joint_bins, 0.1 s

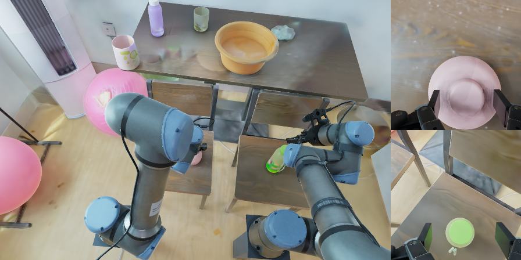R joints -98 -70 -142 -33 107 -33, 374 -405 320, 44 24 -87, 48 -88 0, 74. L joints -112 -120 -135 -2 98 -31, 399 31 74, 25 4 -97, 15 -99 0, 64. Camera -155 4 1180, 52 1 -85, 7 -100 3

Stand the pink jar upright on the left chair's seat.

128 128 128 128 128 128 218 128 135 128 122 128 128 186
